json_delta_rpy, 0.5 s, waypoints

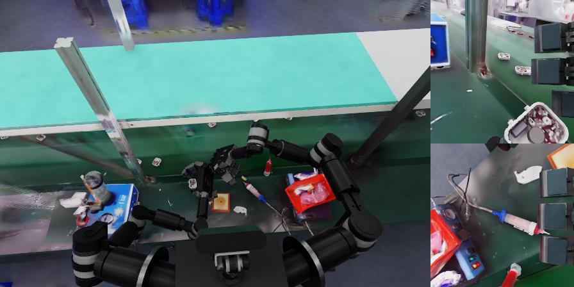R 373 -79 253, -45 -65 -62, -80 -1 60, 40, tips -112 -64 131, -108 -110 133, -84 -129 133, -60 -147 125. L 443 134 88, 8 84 -54, 88 19 42, 39, tips -108 62 134, -118 123 127, -81 127 131, -58 145 124. Camera -154 39 1380, 55 -3 -84, -8 -100 -1

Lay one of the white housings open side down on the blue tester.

{"right": {"position": {"x": -1.1, "y": 1.2, "z": -3.7}, "thumb": {"thumb_x": 0.0, "thumb_y": 0.7, "thumb_z": 0.5}, "index": {"index_x": -0.1, "index_y": -0.1, "index_z": 0.1}, "ring": {"ring_x": -0.1, "ring_y": -0.1, "ring_z": 0.0}}, "left": {"position": {"x": -96.9, "y": -86.8, "z": 6.4}, "rotation": {"roll": 16.3, "pitch": 0.7, "yaw": -21.0}, "grip": 0.33, "thumb": {"thumb_x": 0.2, "thumb_y": 0.1, "thumb_z": 0.0}, "index": {"index_x": -0.3, "index_y": 0.3, "index_z": -0.1}, "middle": {"middle_x": 0.4, "middle_y": -0.5, "middle_z": -0.1}, "ring": {"ring_x": 0.1, "ring_y": -0.1, "ring_z": 0.0}}}
